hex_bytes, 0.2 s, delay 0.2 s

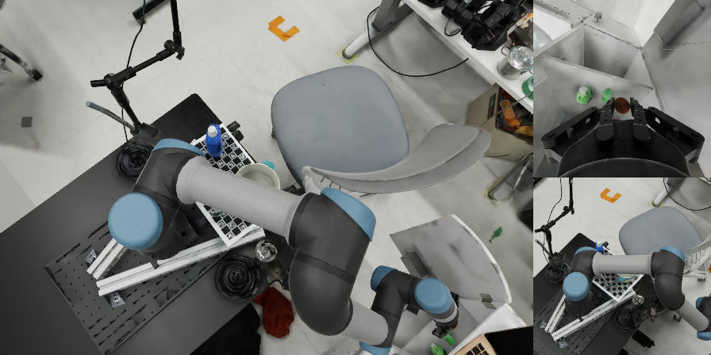R 540 1132 -131, 51 81 -30, 51 0 86, 30. Camera 1160, 0 97 26, 100 0 0

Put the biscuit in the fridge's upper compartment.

7AD7FF85B800800800C50
